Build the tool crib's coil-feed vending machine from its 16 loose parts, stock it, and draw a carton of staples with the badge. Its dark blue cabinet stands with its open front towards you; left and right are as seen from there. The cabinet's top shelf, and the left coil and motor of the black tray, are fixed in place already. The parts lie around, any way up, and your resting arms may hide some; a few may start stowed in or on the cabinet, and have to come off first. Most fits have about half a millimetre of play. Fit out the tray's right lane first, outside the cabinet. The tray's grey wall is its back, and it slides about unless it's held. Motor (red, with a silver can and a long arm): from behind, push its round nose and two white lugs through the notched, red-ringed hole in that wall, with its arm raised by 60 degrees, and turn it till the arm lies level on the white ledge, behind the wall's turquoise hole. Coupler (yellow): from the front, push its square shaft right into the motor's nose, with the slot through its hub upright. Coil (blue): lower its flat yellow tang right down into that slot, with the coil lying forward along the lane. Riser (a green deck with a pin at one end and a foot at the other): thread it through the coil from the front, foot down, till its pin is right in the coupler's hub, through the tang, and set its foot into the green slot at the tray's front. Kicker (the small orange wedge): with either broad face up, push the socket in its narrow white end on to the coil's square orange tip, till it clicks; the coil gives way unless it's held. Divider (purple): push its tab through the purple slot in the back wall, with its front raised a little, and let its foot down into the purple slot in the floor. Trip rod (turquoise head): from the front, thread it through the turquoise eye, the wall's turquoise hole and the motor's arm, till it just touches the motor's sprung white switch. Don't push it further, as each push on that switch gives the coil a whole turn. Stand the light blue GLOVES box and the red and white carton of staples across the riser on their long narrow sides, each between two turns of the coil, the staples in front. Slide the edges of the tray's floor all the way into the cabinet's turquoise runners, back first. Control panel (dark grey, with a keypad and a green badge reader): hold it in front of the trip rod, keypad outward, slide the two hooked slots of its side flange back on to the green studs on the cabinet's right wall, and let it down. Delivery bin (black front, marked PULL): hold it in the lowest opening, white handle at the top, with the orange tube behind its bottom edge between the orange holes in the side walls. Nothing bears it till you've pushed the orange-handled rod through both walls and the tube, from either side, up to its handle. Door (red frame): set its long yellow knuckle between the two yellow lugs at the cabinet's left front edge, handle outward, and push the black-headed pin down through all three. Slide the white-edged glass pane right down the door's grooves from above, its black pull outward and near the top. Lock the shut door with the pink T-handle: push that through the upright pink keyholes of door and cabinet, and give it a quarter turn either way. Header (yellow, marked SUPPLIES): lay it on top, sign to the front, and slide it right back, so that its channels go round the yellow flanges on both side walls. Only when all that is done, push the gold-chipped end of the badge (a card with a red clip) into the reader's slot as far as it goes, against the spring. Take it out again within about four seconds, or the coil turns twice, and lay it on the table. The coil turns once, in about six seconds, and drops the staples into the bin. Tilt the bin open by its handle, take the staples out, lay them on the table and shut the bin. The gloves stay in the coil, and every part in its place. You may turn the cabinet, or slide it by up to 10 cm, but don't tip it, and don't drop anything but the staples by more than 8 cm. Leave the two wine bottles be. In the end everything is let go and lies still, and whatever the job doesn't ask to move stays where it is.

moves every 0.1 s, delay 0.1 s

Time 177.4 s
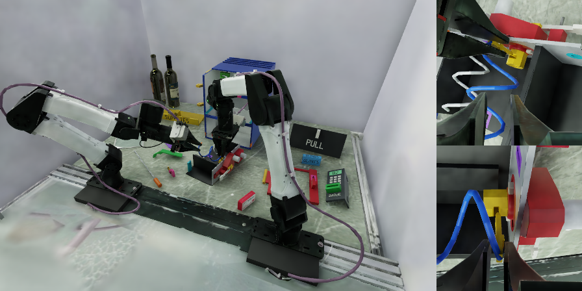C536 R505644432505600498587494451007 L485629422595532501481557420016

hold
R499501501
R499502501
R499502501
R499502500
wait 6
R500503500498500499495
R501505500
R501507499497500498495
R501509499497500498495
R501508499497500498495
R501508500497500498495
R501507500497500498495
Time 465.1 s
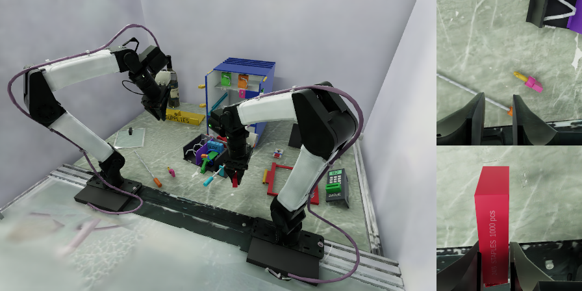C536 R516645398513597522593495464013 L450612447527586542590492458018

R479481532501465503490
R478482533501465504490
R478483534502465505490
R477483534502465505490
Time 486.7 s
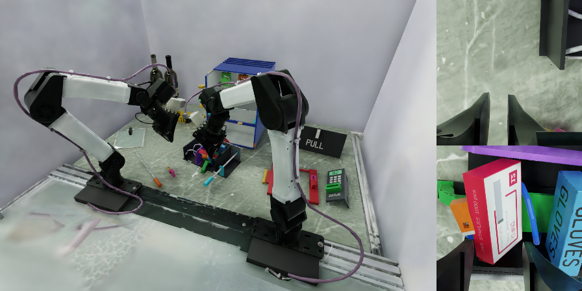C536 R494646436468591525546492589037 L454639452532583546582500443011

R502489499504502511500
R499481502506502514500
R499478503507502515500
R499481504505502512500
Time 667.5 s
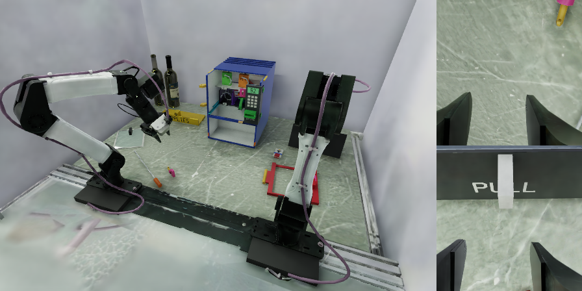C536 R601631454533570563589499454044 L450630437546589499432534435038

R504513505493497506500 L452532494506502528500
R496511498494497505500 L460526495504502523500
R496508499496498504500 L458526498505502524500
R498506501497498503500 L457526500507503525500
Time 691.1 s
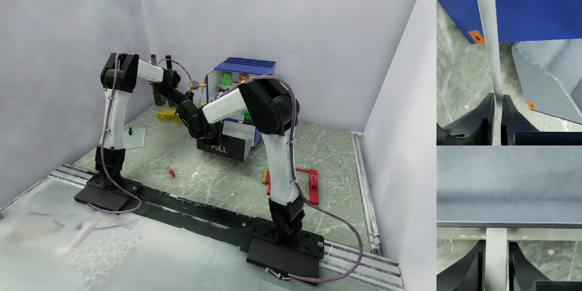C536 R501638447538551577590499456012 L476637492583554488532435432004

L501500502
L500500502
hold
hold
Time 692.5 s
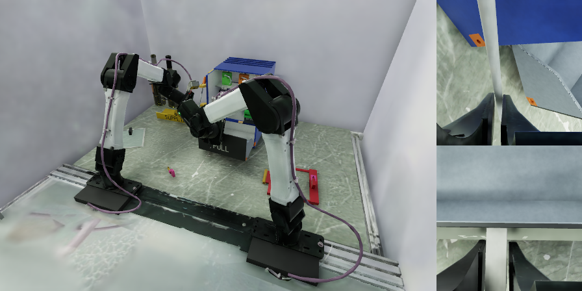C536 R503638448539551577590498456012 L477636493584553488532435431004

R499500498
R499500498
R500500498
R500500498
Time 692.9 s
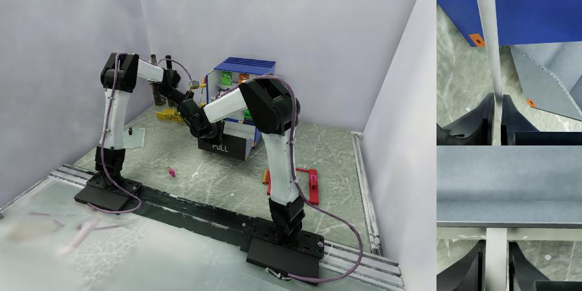C536 R502638449538551577590498457012 L477636493584553488532435431004

R501500498
R502500498
R502499498
R502499499
R500498500
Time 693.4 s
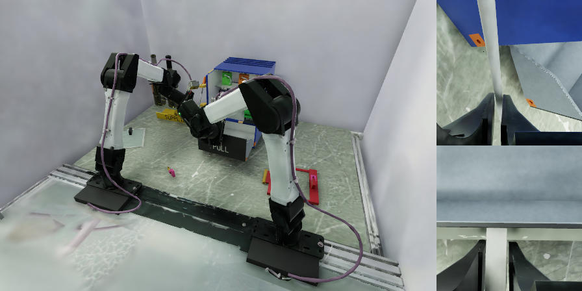C536 R503638448538552577590497457012 L477636493584553488532435431004

hold
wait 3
R500501499501501501490
R499502498503502501490
R499502498502502501490
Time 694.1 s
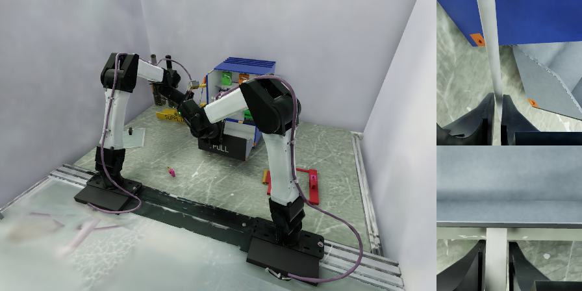C536 R503638448538552577590498457012 L477637493584554489532435431004

R500501499502502501490
hold
hold
R500499502
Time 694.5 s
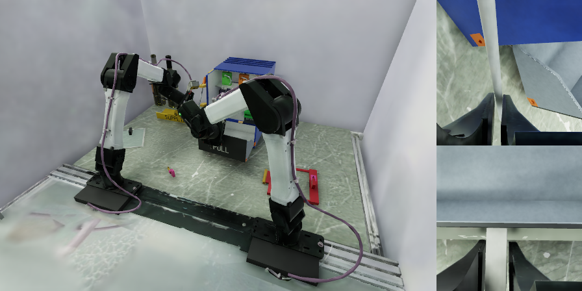C536 R503639448538552576590499456012 L476637493584554489532435431004

R501500505
R502500505
R503500508
R504501510
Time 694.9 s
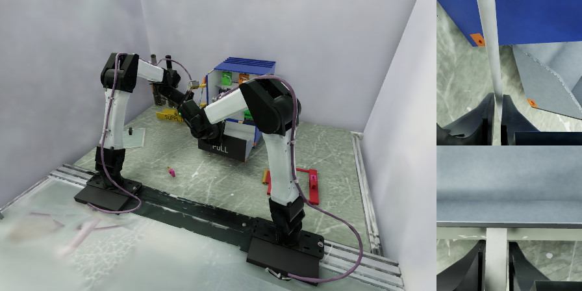C536 R502638448538552577590500456012 L476637493584554489532435431004

R504501509
R505502510
R506502512
R505503511
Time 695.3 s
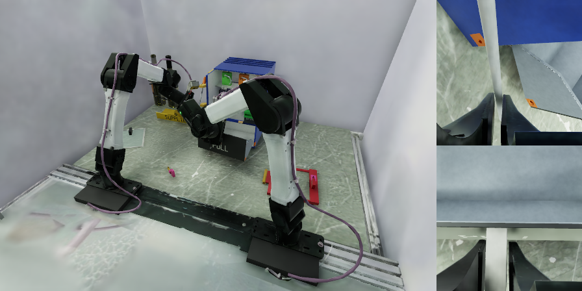C536 R503638449538551577589502455012 L476637493584554489532435431004

R504503509
R501504507
R500504506
R500504505
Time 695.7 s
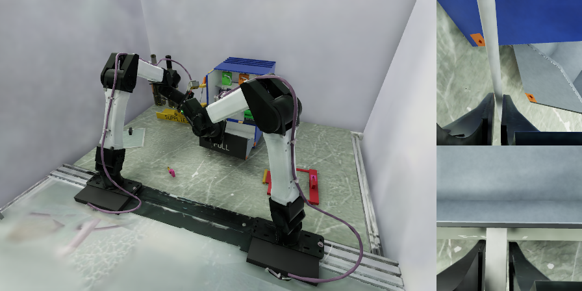C536 R504638451538550577589501455012 L476637493584554489532435431004

R500505505
R500504505
R500504505
R499502503
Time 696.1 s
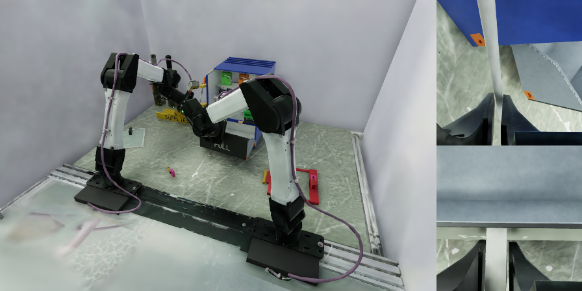C536 R504638451539550577589500455012 L476637493584554489532435431004

R497499502
R497498501
R497499501
hold
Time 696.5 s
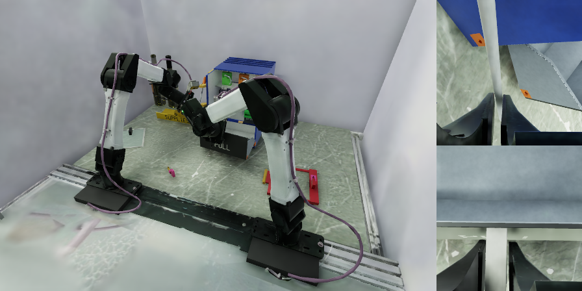C536 R504639452539550577589499455012 L476637493584554489532435431004

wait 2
R498501500
R497500501
R496500501
R496500501
R496500500
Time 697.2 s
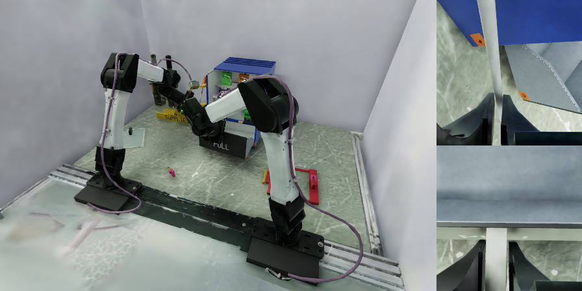C536 R503638453539550577589500455012 L476637493584554489532435431004

R496501500
R496501499
R496501499
R500500500
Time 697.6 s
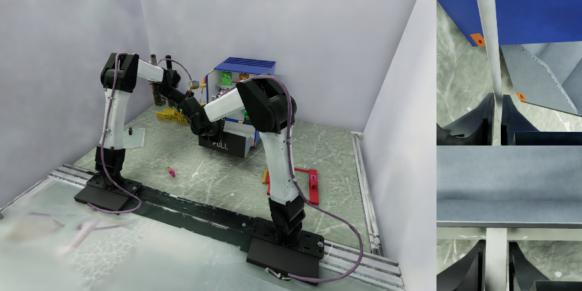C536 R503638454539551577589499455012 L476637493584554489532435431004

hold
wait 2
R502500500500498500490
R504500501500497500490
R505500502500495500490
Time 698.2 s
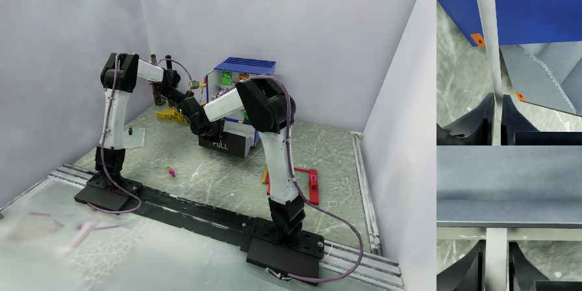C536 R503639454539551577589498455012 L476637493584554489532435431004

R505500501500493501490
R506499501501493502490
R506495501501492502490
R505491501502494502490
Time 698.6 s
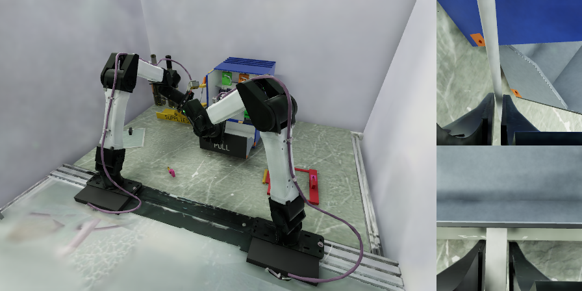C536 R504641455536551578591497459012 L476637493584554489532435431004

R503490500502496502490
R502491501502497502490
R503492502502498502490
R503492504502499503490
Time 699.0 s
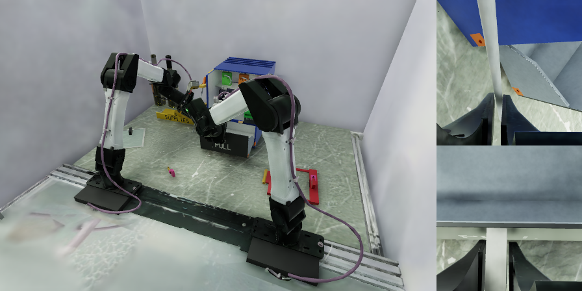C536 R505641455534552579593496462012 L476637493584554489532435431004

R504492505502499503490
R505492508503499503490
R506492511503499503490
R506492514503499503490
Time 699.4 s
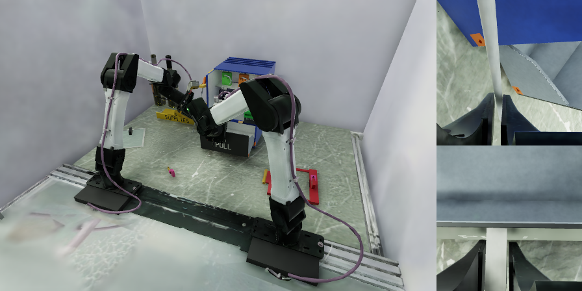C536 R505641456534552579593496463012 L476637493584554489532435431004

R507492516503499503490
R508492519503500503490
R509492522504500503490
R510492525504500503490
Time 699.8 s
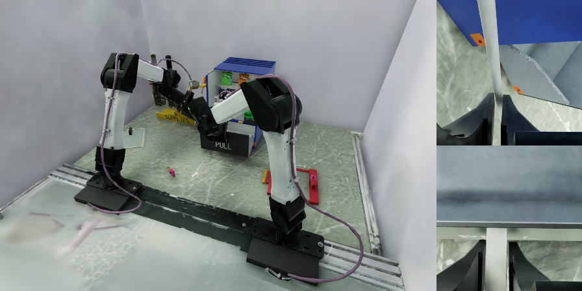C536 R506641456533553578593496464012 L476637493584554489532435431004

R510493527504500503490
R510493527504500503490
R511493528505501502490
R512494529505502502490
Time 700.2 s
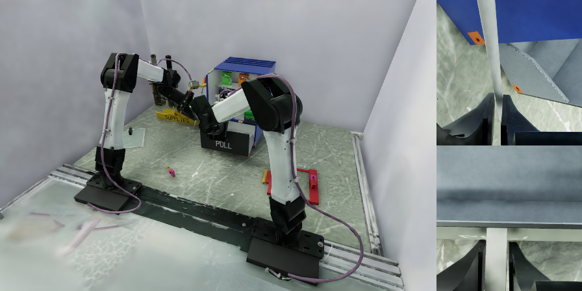C536 R506640457531554578594496465012 L476637493584554489532435431004

R512494529505502502490
R511494528506502502490
R511495526506502501490
R511495525506503501490
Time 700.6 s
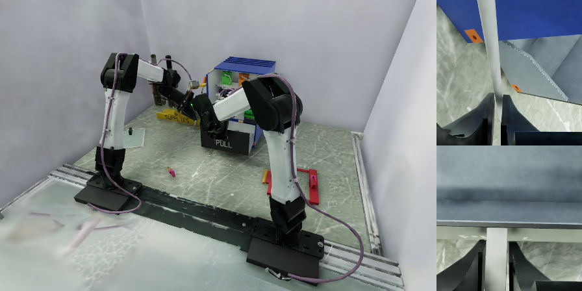C536 R506640458530555578594496466012 L476637493584554489532435431004

R511495525506503501490
R511495524506503501490
R511495524507503501490
R511495524507503501490
R511495524507503501490
R510495522507503501490
R509495519507503501490
R508495517507503501490
R507494515507503501490
R506494513507502501490
R505494511507502501490
R504494509507502501490
R503494507507502501490
R503494505507502501490
R502493503508502500490
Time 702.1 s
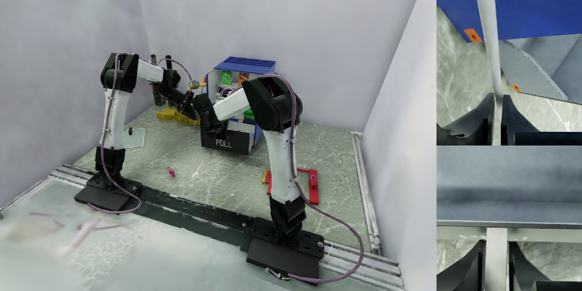C536 R506640459530555578594496466012 L476637493584554489532435431004

R501493501507502500490
R500492499507502501490
R500492498506502501490
R500492496507502501490
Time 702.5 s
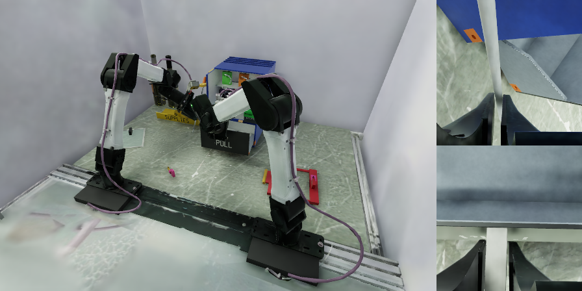C536 R506640459531554578594496466012 L476637493584554489532435431004

R500491497506502500490
R501491497506502501490
R501491497505502501490
R501491497505502501490
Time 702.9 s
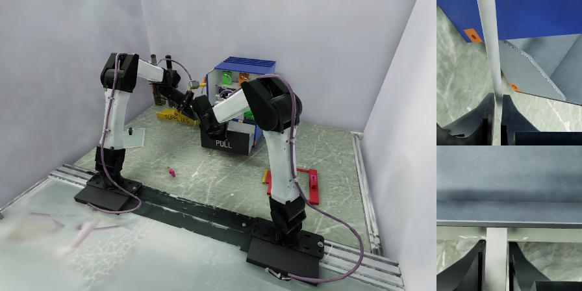C536 R506640458531553579594497465012 L476637493584554489532435431004

R501491497505502501490
R501491497505502501490
R501491497504502501490
R501490497504502501490
R501490498503501501490
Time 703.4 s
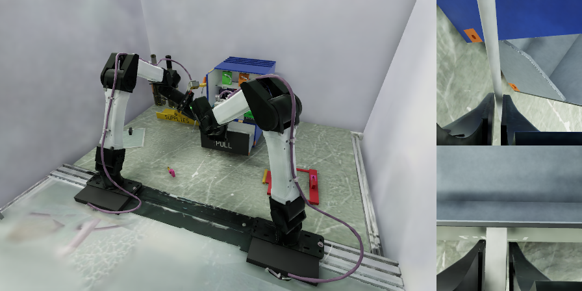C536 R506641458532551580594497465012 L476637493584554489532435431004

R501490498503501501490
R501490498
R501490498
R502490501
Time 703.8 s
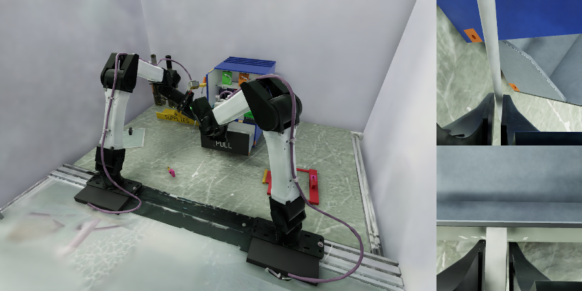C536 R506640458532551580594497465012 L476637493584554489532435431004

R503492504
R504500507
R504507509
R505508511497500499490
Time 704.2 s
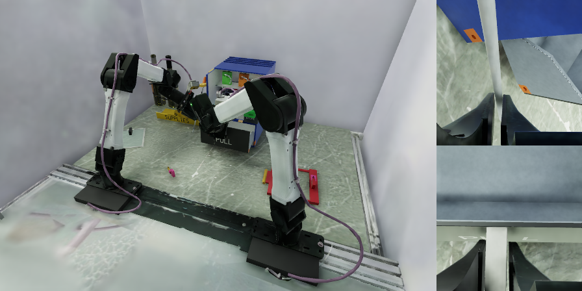C536 R506636458532548582593501464012 L476637493584554489532435431004

R505508513
R505508515
R505508517497499499490
R506509518497499498490
R506511518496498498490
R506512519496499498490
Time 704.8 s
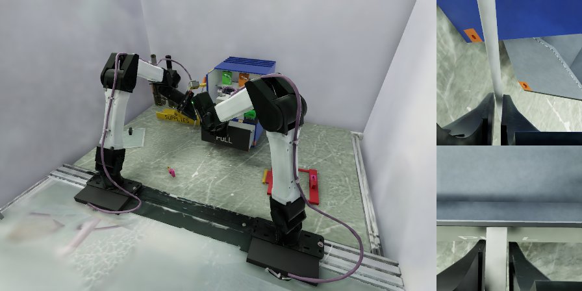C536 R507635460532547582593502463012 L476637493584554489532435431004

R507512521496499498490
R507513523496499498490
R507512522497499499490
R506512519497499499490
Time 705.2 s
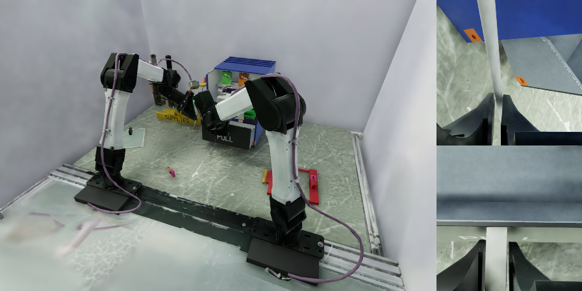C536 R508635462532548582593501464012 L476637493584554489532435431004

R505512516497499499490
R505512515497499499490
R505512515497499499490
R504512515497499499490
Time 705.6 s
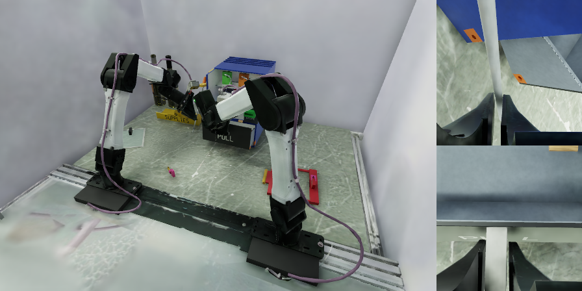C536 R508635463532548582593501464012 L476637493584554489532435431004

R504512513497499499490
R501510507
R498507499497498499490
R497503496
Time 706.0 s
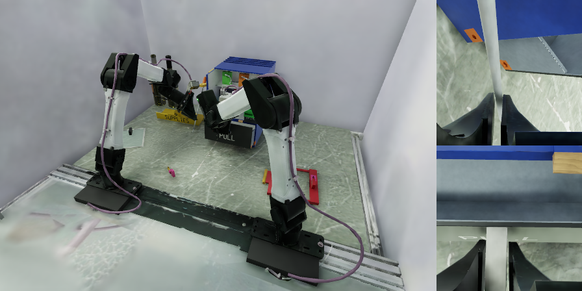C536 R510637467532548581593500463012 L476637493584554489532435431004

R497502496
R497502496
R498501496
R498501497
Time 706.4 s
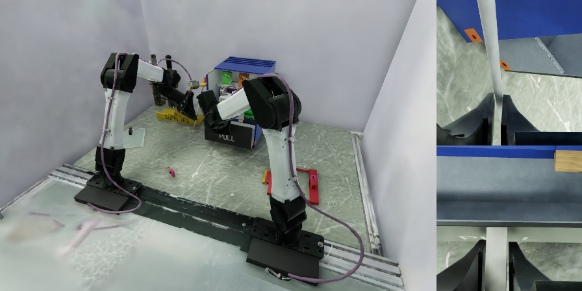C536 R510638467532549581593500464012 L476637493584554489532435431004

R499501497
R500501497
R500501498
R500501498
R500501498
R500501498
R500501498
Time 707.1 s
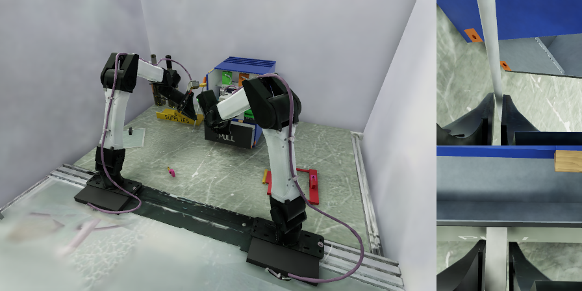C536 R510638467532549581593500464012 L476637493584554489532435431004

R500501498
R500501498
R500501498
R500501498
R500501498
R500501498 L499503502496493500496
R500501498 L497506503491486499496
R500501498 L496508506488479499496
R500501498 L496508512487475498496
R500501498 L497506518488473498496
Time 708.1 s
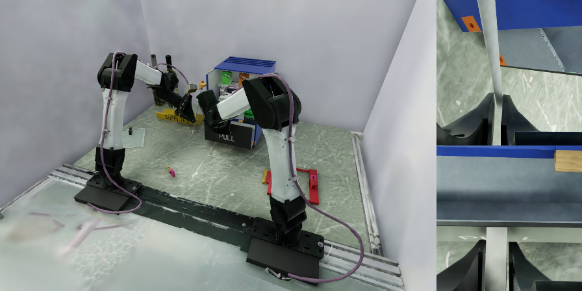C536 R510638467532549581593500464012 L475639490584553492539429442004

R500501498 L498505520489473498496
R500501498 L498505521489472498497
R500501498 L498505522489472498496
R500501498 L497505522489472498496
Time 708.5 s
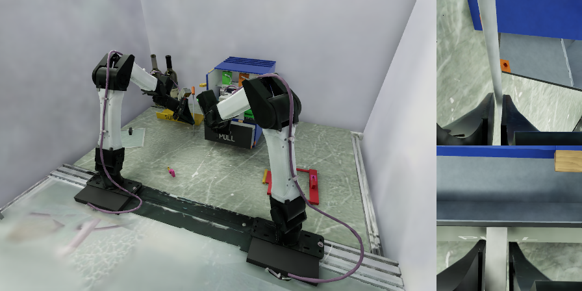C536 R510638467532549581593500464012 L473642491585553504551422464004

R500501498 L497505523490471498496
R500501498 L497505522490471498496
L496505522490471498496
L496504523490471498496
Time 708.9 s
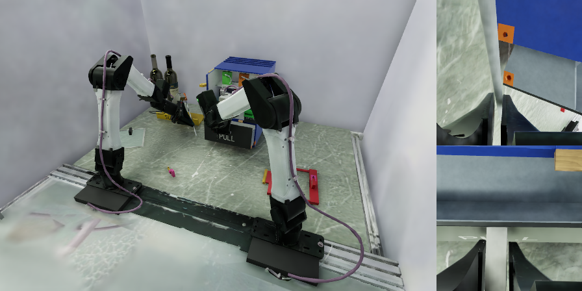C536 R510638467532549581593500464012 L472645493582554517557418489004

L495505523490470498496
L494505523489470498496
L494505522489470498496
L494505522490470498496
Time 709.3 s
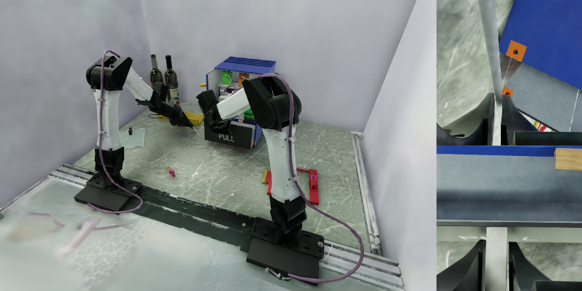C536 R510638467532550581593500464012 L470648495576558529556419515004

L494506521490470498496
L494506520490470498496
L495505520490470498496
L495506520490470498496
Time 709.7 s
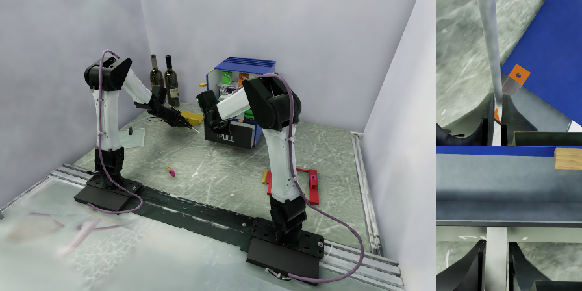C536 R510638467532550581593500464012 L467651497567563539549422540004

L496506518490471498496
L500507516491474498496
L502509513492476498496
L505508511496483499496
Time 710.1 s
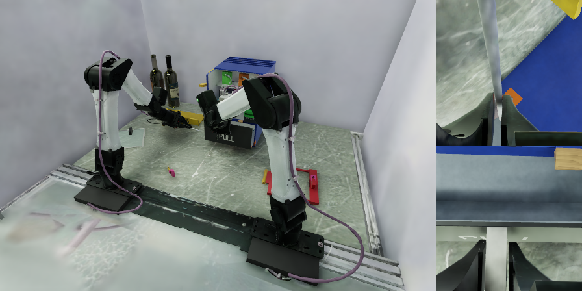C536 R510638467532550581593500464012 L465654499558568546536429560004

L507508508499488500496
L508507507501492500496
L508508506502494500496
L509510505502496500496
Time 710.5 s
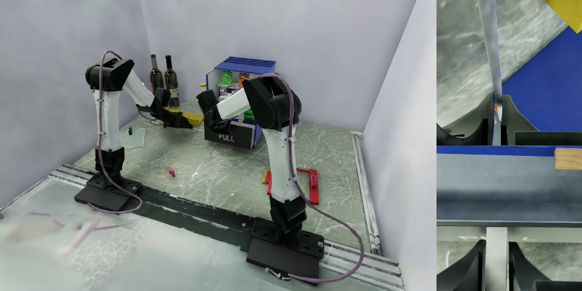C536 R510638467532550581593500464012 L467655499554569548530431566004

L508511505503497501496
L506511506502497501496
L504512505502497501496
L503513505501497501496
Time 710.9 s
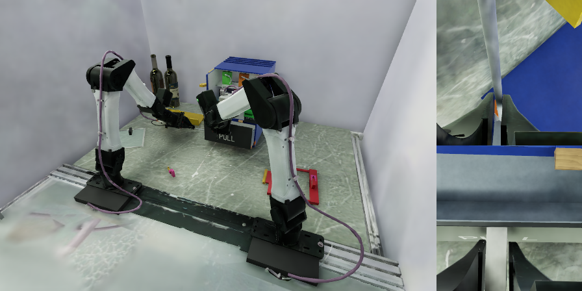C536 R510638467532550581593500464012 L469654499554568549529430565004

L502513505501497501496
L502513504
L502513504
L502512503
